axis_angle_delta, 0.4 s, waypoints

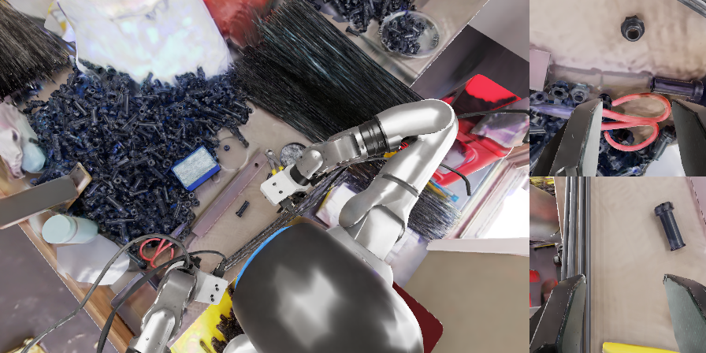R 152 -88 101, 9 63 -77, 98 -19 -3, 41. L 201 158 88, 22 8 -97, -32 95 0, 36. Camera 103 0 686, 18 -20 -96, -74 -67 0

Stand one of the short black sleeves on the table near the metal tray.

done
